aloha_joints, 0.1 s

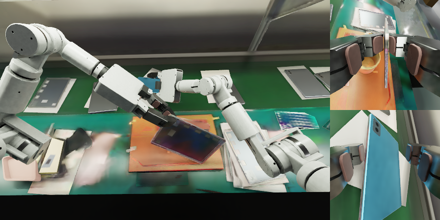R joints 141 -95 -116 -56 36 53 -77, 741 94 68, 60 55 -58, 75 -14 65, 101. L joints -132 -80 129 -108 -82 89 12, 373 -30 252, -25 -78 -57, -94 7 32, 15. Torso joints 254. Base. Head 0 54. Camera 63 -1 748, 59 0 -81, -1 -100 -1
[-2.295, -1.398, 2.249, -1.881, -1.439, 1.550, 0.214, 0.14, 2.469, -1.659, -2.019, -0.969, 0.622, 0.921, -1.335, 1.00, 0.254, 0.000, 0.000, 0.000, 0.000, 0.948]

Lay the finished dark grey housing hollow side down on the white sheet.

[-2.267, -1.376, 2.229, -1.896, -1.450, 1.549, 0.231, 0.14, 2.459, -1.658, -2.021, -0.983, 0.616, 0.921, -1.329, 1.00, 0.254, 0.000, 0.000, -0.001, 0.000, 0.947]
